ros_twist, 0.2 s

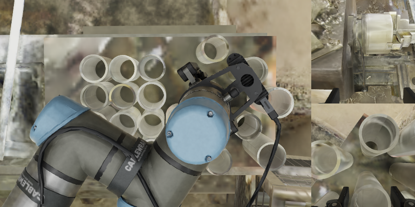R 663 -877 155, 12 -18 -98, -82 -57 0, 61. L 375 343 441, 48 -1 -88, -1 -100 0, 88. Camera 699 -793 1008, -7 2 -100, -1 -100 -2

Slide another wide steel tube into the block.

right_twist: {linear: {x: 0.000, y: -0.004, z: 0.014}, angular: {x: -0.01, y: -0.01, z: 0.00}}
right_gripper: {position: 0.034}
left_twist: {linear: {x: 0.000, y: 0.000, z: 0.000}, angular: {x: 0.00, y: 0.00, z: 0.00}}
left_gripper: {position: 0.088}
